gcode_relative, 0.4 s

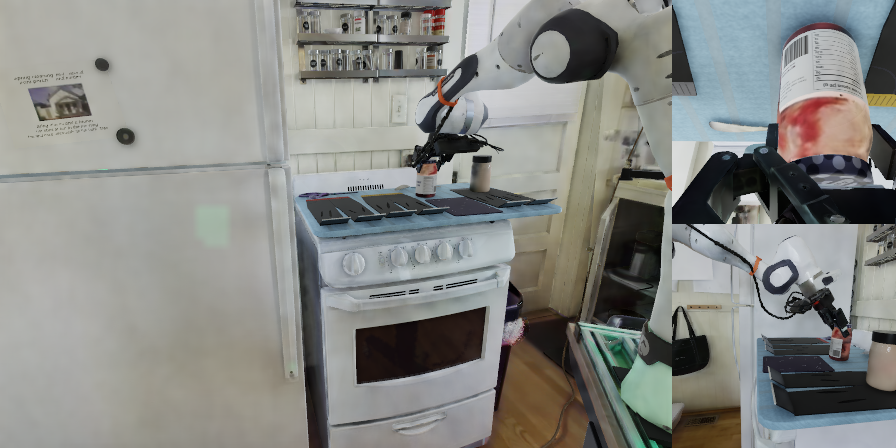R 587 499 142, 47 33 -82, -58 82 0, 66. Camera -641 331 311, 88 37 -28, 38 -92 -4

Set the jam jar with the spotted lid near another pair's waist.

G91 G1 X0.5 Y-0.3 Z19.4 A0.2 B0.2 C-0.2 S25.0
